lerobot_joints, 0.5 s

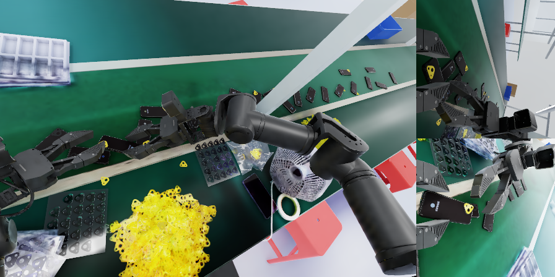R joints -71 -31 85 -82 -77 30 21, 526 93 84, 13 79 -60, 89 -36 -28, 50. L joints -25 34 -12 -74 28 18 -66, 556 175 106, 38 -89 -24, -88 -43 22, 45. Camera 297 162 691, 26 -46 -85, -38 -86 34
{"right_j1.pos": -71.2, "right_j2.pos": -30.9, "right_j3.pos": 84.6, "right_j4.pos": -81.7, "right_j5.pos": -76.7, "right_j6.pos": 29.9, "right_j7.pos": 21.0, "right_grip.pos": 47, "left_j1.pos": -25.3, "left_j2.pos": 33.9, "left_j3.pos": -11.5, "left_j4.pos": -74.4, "left_j5.pos": 28.4, "left_j6.pos": 18.5, "left_j7.pos": -66.2, "left_grip.pos": 41}

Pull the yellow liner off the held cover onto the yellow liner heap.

{"right_j1.pos": -70.5, "right_j2.pos": -30.5, "right_j3.pos": 82.7, "right_j4.pos": -80.9, "right_j5.pos": -75.2, "right_j6.pos": 31.0, "right_j7.pos": 22.8, "right_grip.pos": 8, "left_j1.pos": -25.4, "left_j2.pos": 33.7, "left_j3.pos": -11.7, "left_j4.pos": -74.3, "left_j5.pos": 28.3, "left_j6.pos": 18.5, "left_j7.pos": -66.1, "left_grip.pos": 40}
